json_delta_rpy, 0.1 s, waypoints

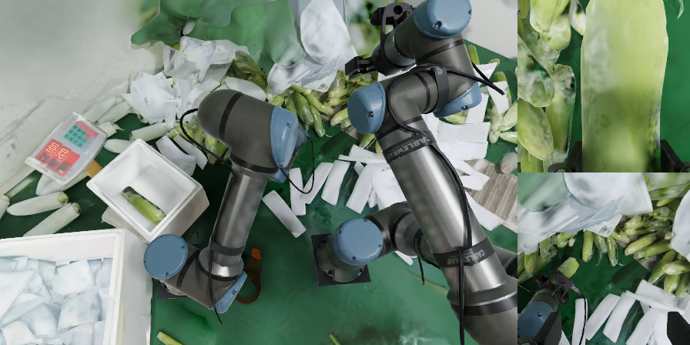R 376 -304 680, 49 1 -87, 2 -100 0, 88. L 508 -92 160, 47 13 -87, -54 -74 -40, 63. Camera -195 13 1270, 46 -2 -89, -7 -100 -1

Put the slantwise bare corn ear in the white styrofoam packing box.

{"left": {"position": {"x": -46.6, "y": 18.6, "z": 41.3}, "rotation": {"roll": -4.2, "pitch": 0.8, "yaw": 3.8}, "grip": 0.27}}
